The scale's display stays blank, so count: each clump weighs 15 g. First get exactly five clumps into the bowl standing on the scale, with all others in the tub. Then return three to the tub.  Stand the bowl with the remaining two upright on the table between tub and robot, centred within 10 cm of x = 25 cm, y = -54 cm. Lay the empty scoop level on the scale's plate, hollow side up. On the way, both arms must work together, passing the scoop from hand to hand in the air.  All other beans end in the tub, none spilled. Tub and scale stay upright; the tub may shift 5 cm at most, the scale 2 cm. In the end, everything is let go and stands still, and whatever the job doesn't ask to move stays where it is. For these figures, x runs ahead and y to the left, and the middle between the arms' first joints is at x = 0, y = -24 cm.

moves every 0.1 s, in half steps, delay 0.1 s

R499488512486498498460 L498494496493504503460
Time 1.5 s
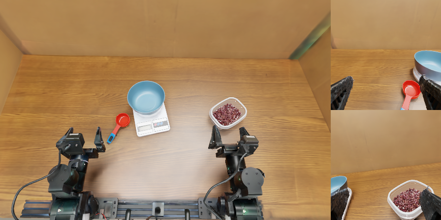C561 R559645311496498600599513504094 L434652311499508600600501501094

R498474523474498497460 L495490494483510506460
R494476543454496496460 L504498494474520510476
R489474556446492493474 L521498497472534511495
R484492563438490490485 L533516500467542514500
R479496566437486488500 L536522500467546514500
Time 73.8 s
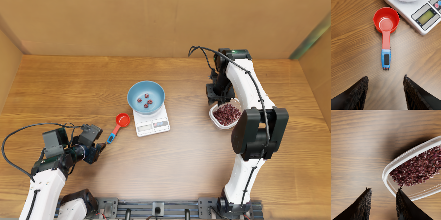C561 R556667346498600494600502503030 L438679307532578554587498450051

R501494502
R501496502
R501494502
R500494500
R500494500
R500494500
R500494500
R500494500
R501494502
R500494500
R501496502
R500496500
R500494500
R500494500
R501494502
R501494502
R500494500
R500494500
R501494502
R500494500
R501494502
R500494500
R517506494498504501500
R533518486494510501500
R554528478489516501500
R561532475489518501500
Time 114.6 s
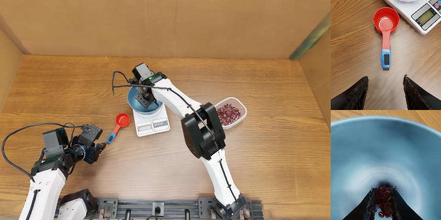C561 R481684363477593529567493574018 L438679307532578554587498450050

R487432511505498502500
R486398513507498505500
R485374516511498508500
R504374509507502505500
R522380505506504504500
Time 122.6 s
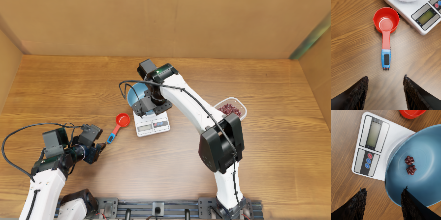C561 R494667341492599513445485582044 L438679307532578554587498450050

R501496502
R501496502
hold
hold
hold
R501496502
R501496502
hold
R501496502
R501496502
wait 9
R498516505503500501500 L503514507
R495534509504500503500 L510526515
R497550508504500503500 L517550521
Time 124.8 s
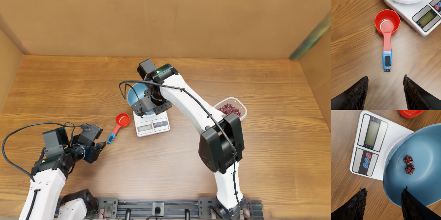C561 R494667342491598515445483581044 L439678309532576556586501450050

R503558501 L521572521493498499500
R502550499501500502500 L519576517488496499500
R502544499 L517572512488494499500
R505532493 L512558512491492500500
R504518494 L508552507491492500500
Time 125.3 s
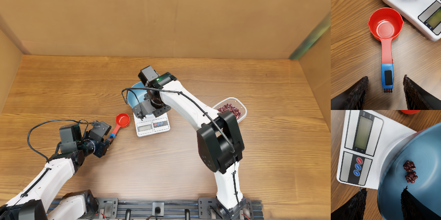C561 R493676344489598518445479581044 L443689316534576556585501447050

R504512494 L505544502491494500500
R504512494 L504538500491494500500
R505510496 L502528495494496501500
R504510494 L500518491494496501500
R502510495498500501495 L497512490495496503495
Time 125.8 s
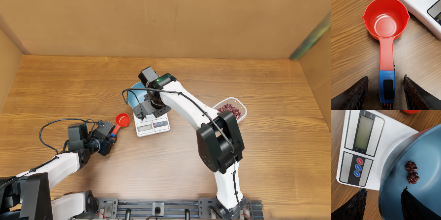C561 R493677344489598518445479581044 L445695318533577555586499449050

R502510495498500501495 L498510492496496502495
R504510494497500499494 L498510492496498502494
R504510494497500499494 L498510492496498502494
R504510494497500499494 L498510492496498502494
R504508494497500499494 L498510492496498502494
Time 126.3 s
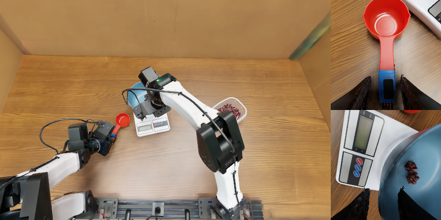C561 R493677344489598518445479581034 L444695318533577555586499449041

R504508494497500499494 L498510492496498502494
R504508494497500499494 L498510492496498502494
R504510494497500499494 L499510494496498500494
R504510494497500499494 L500506496497498499494
R504508494497500499494 L501504497500498500494
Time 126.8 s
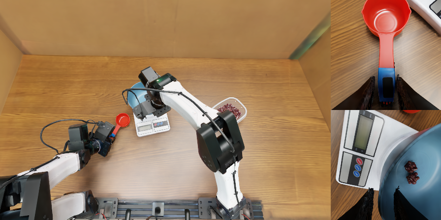C561 R493677344489598518445479581023 L444696317532578554586499450030

R504508494497500499494 L501502497500500500494
R504508494498500501494 L500500500500500500494
R504508494498500501494 L500498500500500500494
R502508495498500501495 L500498500500500500494
R501504497500500500495 L498498501500500500494
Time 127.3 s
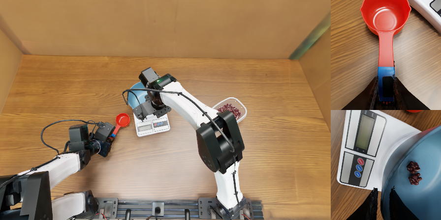C561 R493678343489598517445480581012 L444696317532578554587499450020

R501502497500500500495 L498498501500500500494
R501502497500500500495 L500498500500500500495
L500498500500500500507
hold
hold
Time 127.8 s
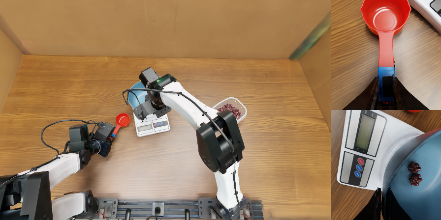C561 R493678343489598517445480581004 L444696317532578554587499450020

R496436502510500506507 L497446521512500501500
R494370505518500514500 L495396540523500502500
R519364480514506511500 L495362545526500503500
R536370465514512511500 L495350540526500503500
R568404443514526511500 L507360514516506501500
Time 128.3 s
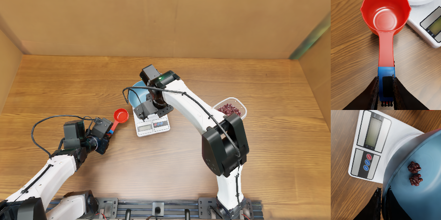C561 R496669340489598517445480581004 L444684318532576556586501450020

R593450426509538509500 L518366505513512500500
R607476419505544506500 L545374496514530502500
R611478417505548506500 L569382487516546501500
R613478412506550504500 L590418479506562499500
R612478410506550504500 L600446476499568498500
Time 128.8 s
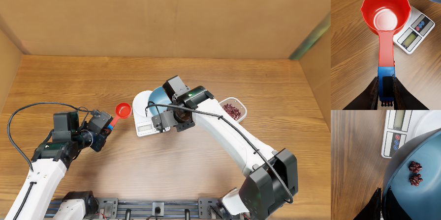C561 R516662322491597521465478591004 L451664314538577551579501438020

R613482412504550505500 L604450472501572497500
R613486412504550505500 L605442469507574497500
R611488413505550502500 L605434474513574494500
R608488412505548502500 L607440477513574494500
R608490415505546502500 L599464490512566492500
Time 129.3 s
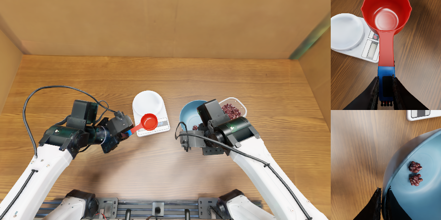C561 R541660301498597523495477597004 L470657307555580524543498410019

R608492415507546501500 L592480502514560491500
R602496417506542499500 L570488506511546490500
R598502417505536497500 L555486509513536489500
R575528444505522496500 L532494498507522492500
R552552466505508496500 L516508488499514494500
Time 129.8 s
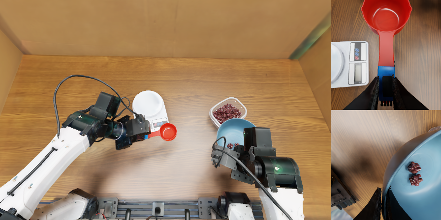C561 R566660283509596525532473591004 L483659306560579507514498401019

R523566489 L511504490499508494500
R505568497501492502500 L509504491497508495500
R494566505502490504500 L509498496499506494500
R493564508502492504500 L509498496499506494500
R492560502495496507500 L509496496499506494500
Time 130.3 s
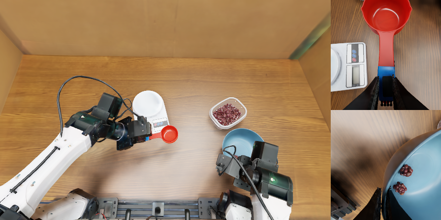C561 R571675280512596526533472590004 L483660305561579505511498401019

R493554495488498508500 L509496496500506496500
R493534495490498507500 L509496496500506496500
R493514499495500504500 L509496496499506494500
R495500504 L507496497499506494500
R497498508 L507496497500506496500
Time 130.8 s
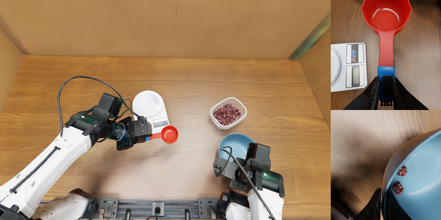C561 R571683279509598519533479592004 L484660305561579505511498401019

R497498508 L507496497500504496500
R496498506 L508496498499504494500
R497498504 L507496497499504494500
R495498504 L507496497499504494500
R496498506 L507496497499504494500
R498498505 L507496497500504496500
R495498504 L507496497499504494500
R496498506 L507496497500504496500
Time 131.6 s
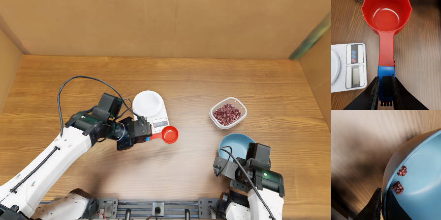C561 R571683279509598520533478592004 L484660305561579505510498401019

R496498506 L507496497500504496500
R497498504 L506498499
R498498505 L506498499
R496498506 L506498499
R495498504 L506498499
R495498504 L505498497
R497498504 L504498498
R498498505
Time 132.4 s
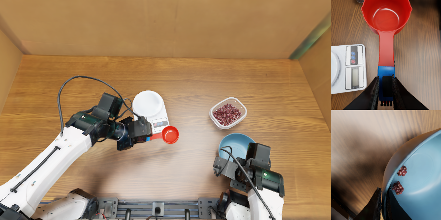C561 R571683279509598520533478592004 L484660304562578504509498400019

R496498506
R495498504
R495498504
R496498506
R495498504
R495508504
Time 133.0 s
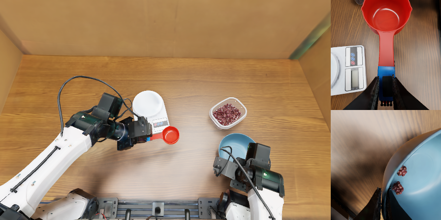C561 R571683279509598520533478592004 L485659304563578504508498400019

R497520504
R497526504
R495526504
R495514504
R496508502
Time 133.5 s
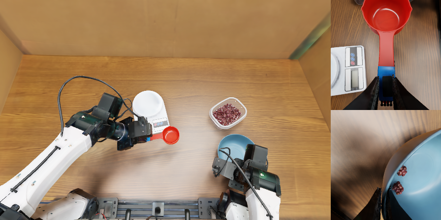C561 R571687279510597521533477592004 L485659304563578504508498400019

R495506498498500505533
R495506498498500505533
R493504499498500505517
R493504499
R493504499
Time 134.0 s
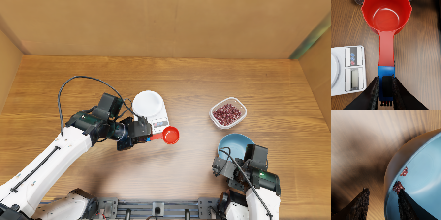C561 R571688280510597521533477591036 L485659304563578504508498400019

R493504499
R494458505511498499500
R496412511522498496500
R488380512523498498540
R477366518523496502540
R451388524509502518537
R430404538500510531519
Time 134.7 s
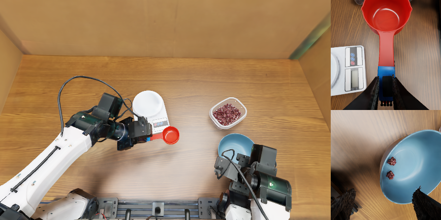C561 R569672278509596527531471591080 L485659304563578504508498400019

R417410549497520539509
R412404556502528541500
R410396557509532542500
R406394554510534544500
R404396555509532547500
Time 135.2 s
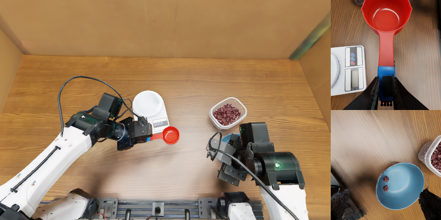C561 R553653288491596527540479589094 L485659304563578504508498400019

R401396557507532548500
R391408551507530550500
R380418545507530550500
R376462524496530546500
R378494510491532542500
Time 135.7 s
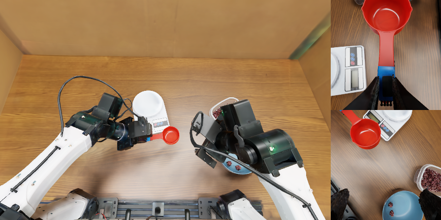C561 R533638299470589534555487582094 L485659304563578504508498400019

R397514503488530535500
R420528501487528524500
R452528506489524514500
R473528509492518506500
R494520510495516503500
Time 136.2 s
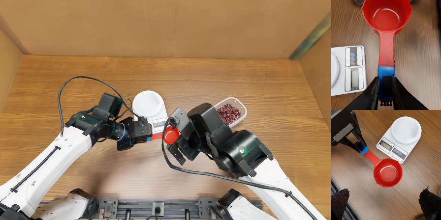C561 R514640301457583536565501576094 L485659304563578504508498400019

R505510511498514501500
R506502508500510500500
R503500505500506500500
R502498504
R500498504
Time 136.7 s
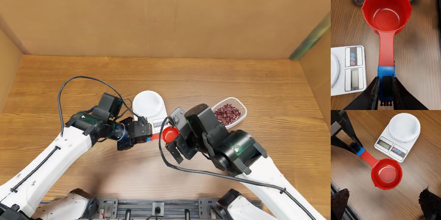C561 R514643302458583536568503573094 L485659304563578504508498400019

R500498504
R500498504
R500498504
R500498504
R502498504
R501498502
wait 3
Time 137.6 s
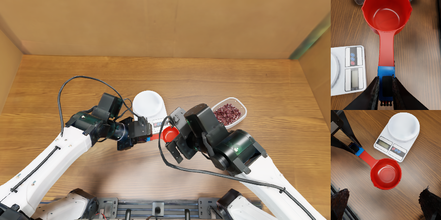C561 R514643302459583537569503572094 L485659304563578504508498400019

R499496503
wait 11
R490514503
R480530505501496502500
R478556506
R482580500493496495500
R484576499492496493500
R487566500492498493500
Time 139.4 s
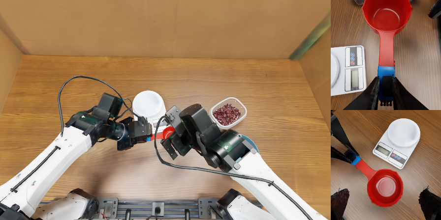C561 R510648306456581540569502572094 L485659304563578504508498400019

R488554499493498495500
R492550497493498495500
R503538496494500496500
R510530497494504496500
R511524495494504496495
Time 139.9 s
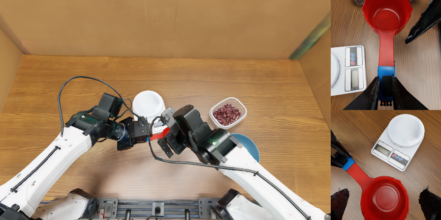C561 R507654309457581539569502573094 L485659304563578504508498400019

R510522493494502496495
R510522493494502496490
R509522491494500496490
R509522491494500496490
R507522492494500496490
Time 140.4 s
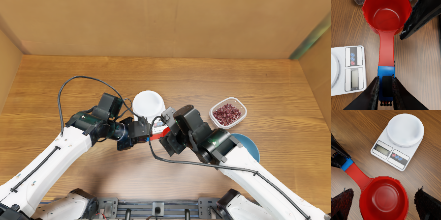C561 R507654309457581539569502572079 L485659304563578504508498400019

R506522490496500495490
R506522490496500495490
R506520490494500496490
R508522489496500495490
R509522491496500495490
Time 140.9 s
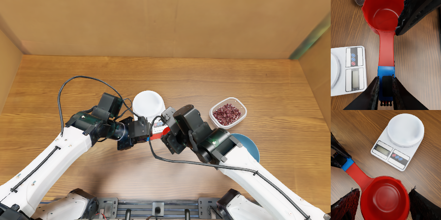C561 R507654309457581539569502572063 L485659304563578504508498400019

R509522491496500495495
R508522489496500495495
R509522491496500495495
R509522491496500495505
R509522491496500495500
R509522491496500495500
R508522489496500495500
